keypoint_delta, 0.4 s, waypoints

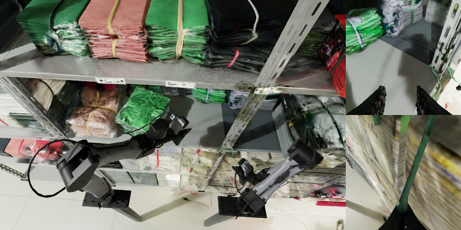R 352 1052 342, -57 53 63, 75 1 66, 2. L 70 762 439, 78 33 53, 56 -1 -83, 32. Camera 954, 0 83 56, 100 -1 0

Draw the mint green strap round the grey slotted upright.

R501498499485500488517501516 L500500500503500496497500504
